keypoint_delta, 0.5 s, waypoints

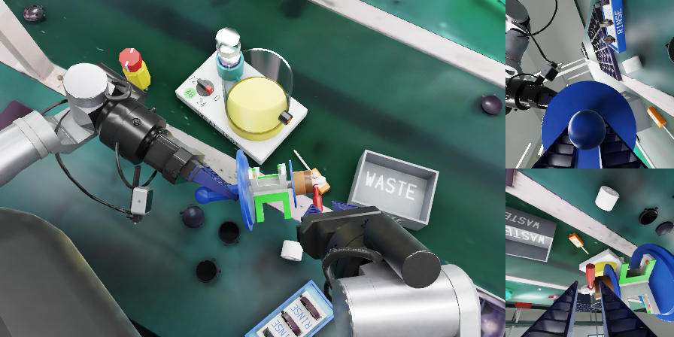R 108 694 168, -10 87 48, -99 -3 -15, 30. L -32 727 196, 81 13 -57, 9 94 34, 22. Camera 869, 0 95 32, 100 0 0

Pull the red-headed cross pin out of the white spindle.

R496522504470500495530502504 L500500500498479492502520507
